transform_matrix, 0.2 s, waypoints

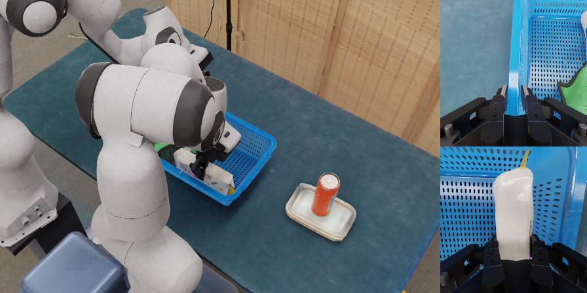R 355 -107 80, -9 0 -100, -99 -9 9, 34. L 541 39 111, 6 -48 -88, -99 -11 -1, 19. Camera -243 -624 1204, 49 38 -79, 61 -79 0
right matrix: 0.091 -0.992 -0.093 0.355 -0.996 -0.091 0.004 -0.107 -0.013 0.092 -0.996 0.080; gripper: 0.034
left matrix: 0.090 -0.994 0.058 0.541 -0.872 -0.107 -0.477 0.039 0.481 -0.008 -0.877 0.111; gripper: 0.019

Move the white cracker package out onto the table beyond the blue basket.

right matrix: 0.091 -0.991 -0.096 0.358 -0.996 -0.091 -0.005 -0.108 -0.004 0.096 -0.995 0.114; gripper: 0.000
left matrix: 0.114 -0.991 0.065 0.549 -0.867 -0.132 -0.480 0.040 0.485 -0.002 -0.875 0.111; gripper: 0.045
